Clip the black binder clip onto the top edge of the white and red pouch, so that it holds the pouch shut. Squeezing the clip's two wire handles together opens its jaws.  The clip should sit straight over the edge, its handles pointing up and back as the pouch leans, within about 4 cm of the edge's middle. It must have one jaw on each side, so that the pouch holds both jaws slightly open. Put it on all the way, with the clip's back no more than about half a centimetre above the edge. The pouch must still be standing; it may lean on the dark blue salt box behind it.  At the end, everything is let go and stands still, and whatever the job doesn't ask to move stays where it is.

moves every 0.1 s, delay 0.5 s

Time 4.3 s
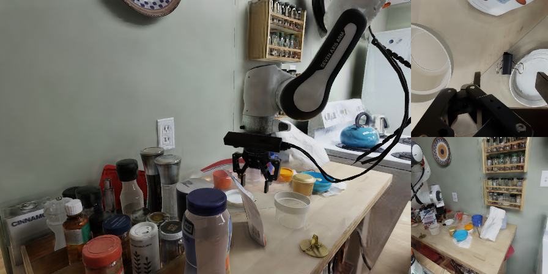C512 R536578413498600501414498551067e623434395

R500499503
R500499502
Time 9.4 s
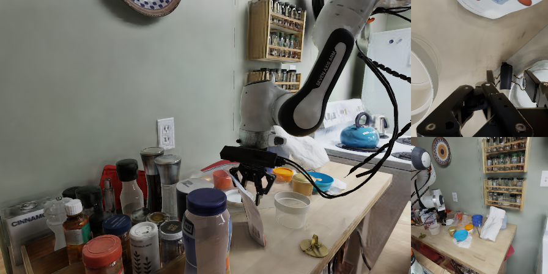C512 R533586413497600501414497550031e617440401

R506457496499500498473
R507446496499499498481
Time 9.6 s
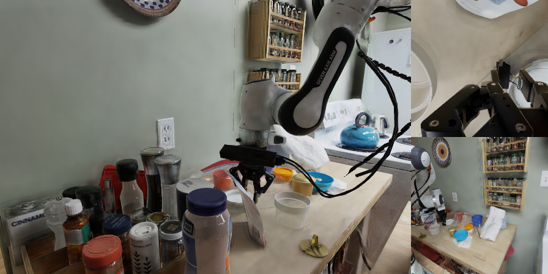C512 R533586413497600502414497550030e618439400

R509444495500498498481
R509447494500498498481
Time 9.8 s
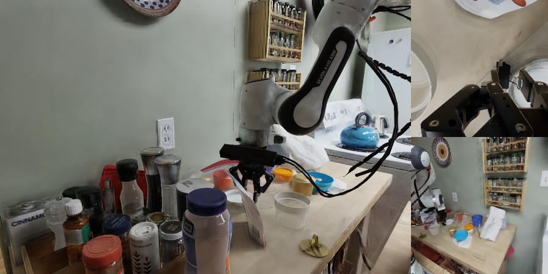C512 R533585413496600502414496551026e618439400

R510464495500497498490
R511481496499497498490
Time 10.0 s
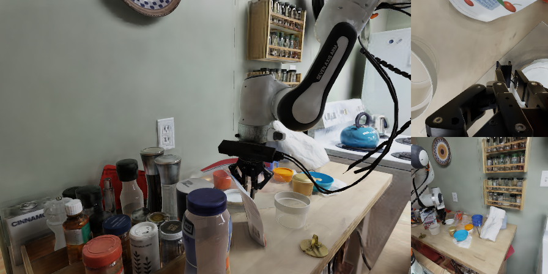C512 R532581413496600502415496552019e619437398

R510494498498497498490
R509501498497498498490
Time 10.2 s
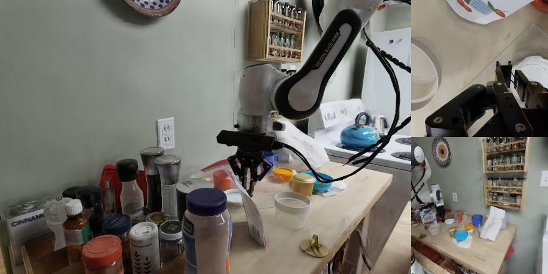C512 R531574412496600501415496553019e623434394

R507502499497498499490
R505501498497498499490
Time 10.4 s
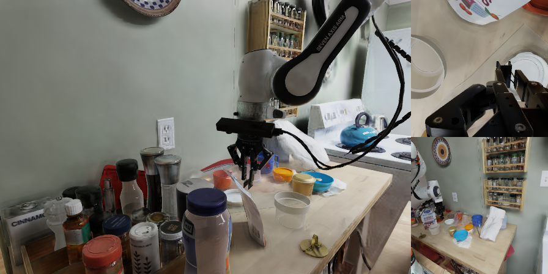C512 R531566412496600502415496553019e626431388

R503500498498498499490
R502499498
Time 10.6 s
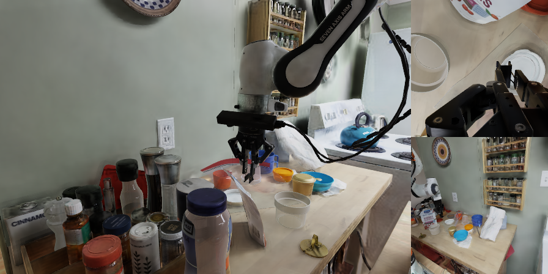C512 R532562411497600504415495552019e628430384

hold
hold
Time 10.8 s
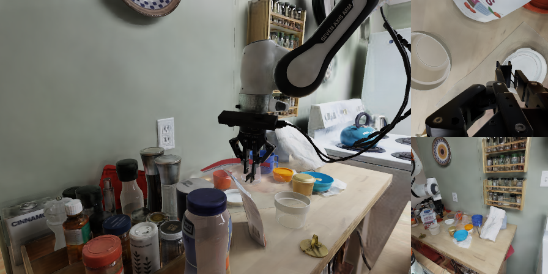C512 R533563412497600503415496552019e628430384

hold
hold
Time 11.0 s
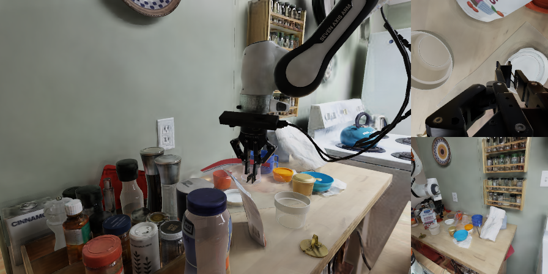C512 R533563412498600502414497552019e628430384

hold
hold
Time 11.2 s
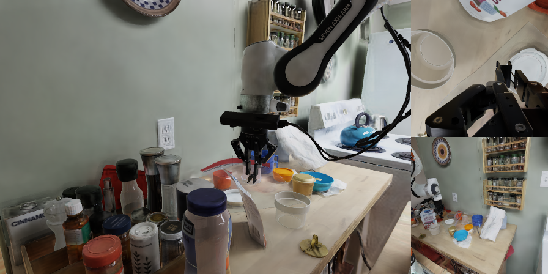C512 R534563411498600501414498551019e628430384

hold
hold
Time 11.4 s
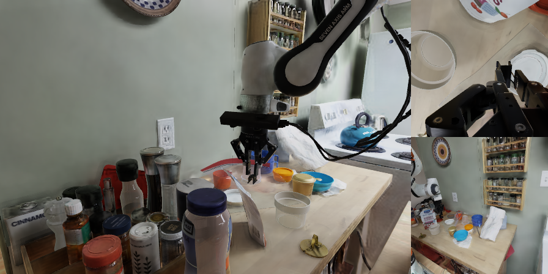C512 R534563411498600501414498551019e628430384

hold
R496486495499496496490
R492472490498492492490
R483456480497485486490
R476446473497479482490
R470448467496475479490
R467456466496474477490
